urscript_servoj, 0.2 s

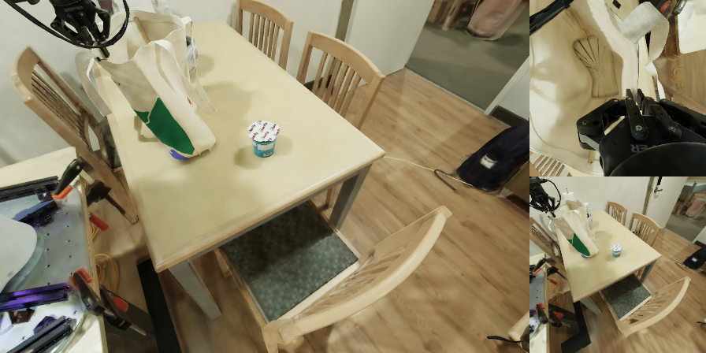R joints 29 -7 20 -143 -3 139 -21, 317 344 295, 10 -3 -99, -95 29 -10, 13. Camera 354 -421 595, 31 55 -77, 87 -49 0
servoj([0.5047, -0.1296, 0.3537, -2.5036, -0.0591, 2.4265, -0.3579])
rq_move(218)

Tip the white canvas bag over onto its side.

servoj([0.4963, -0.1363, 0.3623, -2.5117, -0.0814, 2.4270, -0.3314])
rq_move(254)
